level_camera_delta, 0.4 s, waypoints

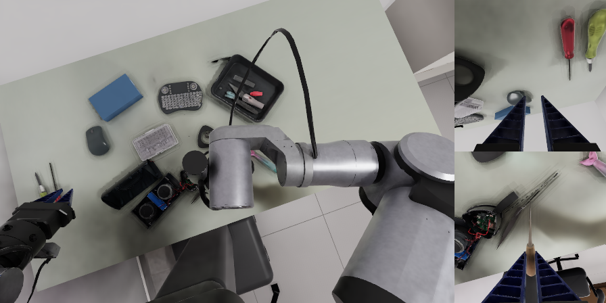R -14 618 -35, -8 99 -11, 99 7 -10, 14. L -445 623 -43, -9 88 47, -99 -12 3, 26. Camera 702, 0 99 11, 100 0 0

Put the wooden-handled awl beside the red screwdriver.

R380500579511546517486 L579492555502549516504
